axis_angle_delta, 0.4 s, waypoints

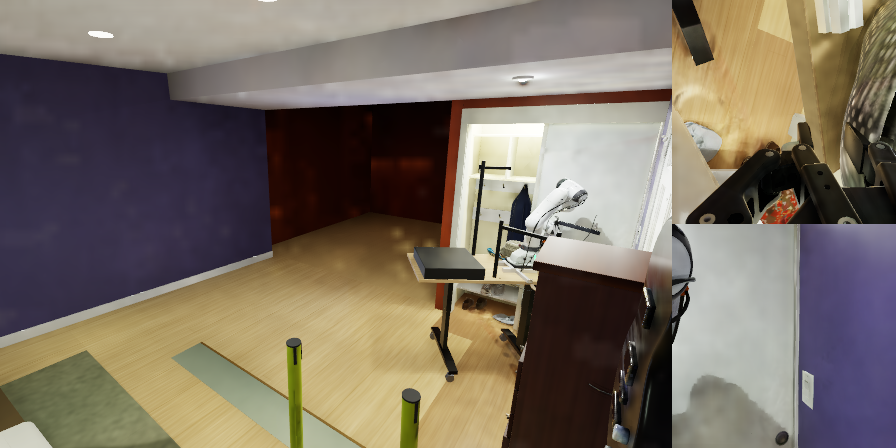R 237 -131 50, 14 50 -85, 22 83 52, 31. Camera -2634 1396 1067, 96 5 -26, 5 -100 0

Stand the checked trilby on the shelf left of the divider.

position: 0.4 1.5 -1.4; rotation: 0.76 -0.61 0.20 1.0; gripper: 3.0
